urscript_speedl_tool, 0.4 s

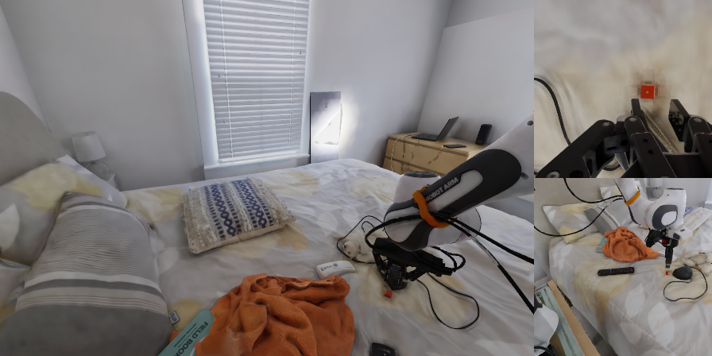R 369 541 478, 1 100 -1, -80 1 60, 32. Camera 600, -1 38 92, 100 2 0

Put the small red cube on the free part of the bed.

speedl(in_tool([0.000, 0.000, 0.004, 0.00, 0.00, 0.00]), a=5)
rq_move(159)
